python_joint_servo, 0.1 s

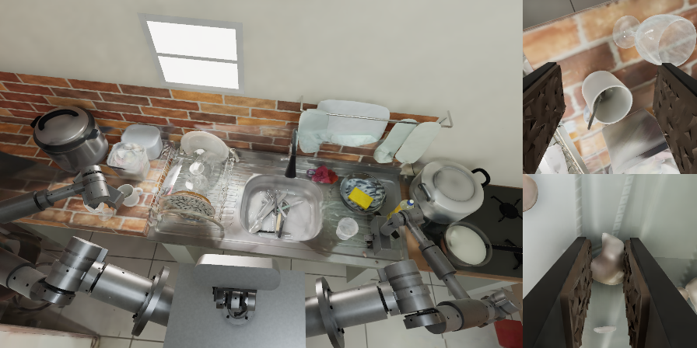R joints 95 -54 -102 -89 59 78 -71, 327 -547 13, -1 -1 -100, 100 -1 -1, 15. L joints 75 32 -71 -132 -62 100 140, 322 546 316, 13 32 -94, 32 88 34, 43. Camera -124 -40 1328, 51 1 -86, 6 -100 3
right.servo_j([1.652, -0.937, -1.784, -1.555, 1.035, 1.369, -1.241])
right.gripper.move(0.015)
left.servo_j([1.306, 0.560, -1.244, -2.300, -1.083, 1.752, 2.439])
left.gripper.move(0.043)

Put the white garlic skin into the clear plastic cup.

right.servo_j([1.649, -0.925, -1.774, -1.573, 1.045, 1.382, -1.234])
right.gripper.move(0.010)
left.gripper.move(0.044)
